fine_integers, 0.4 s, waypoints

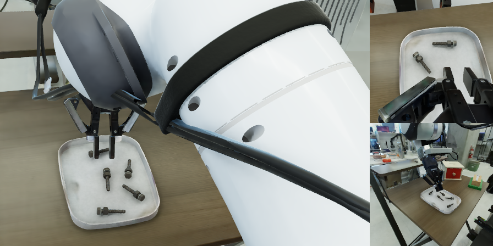R 565 143 69, -62 1 -78, -2 100 3, 22. Camera -97 213 690, 74 -22 -63, -17 -98 15
56505,14331,6911,375,-24721,-245,2235

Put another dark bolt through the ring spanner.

57210,13566,4086,163,-24749,106,2198
